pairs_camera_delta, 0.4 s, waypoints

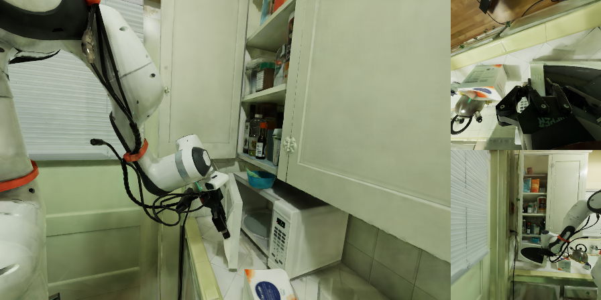R 3 278 625, 37 92 12, -3 -12 99, 43. Camera 503, 7 -99 -13

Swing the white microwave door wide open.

position x=-18 y=-4 z=+2 rotation rx=+0.3 ry=+2.7 rz=+0.6 grip=+22
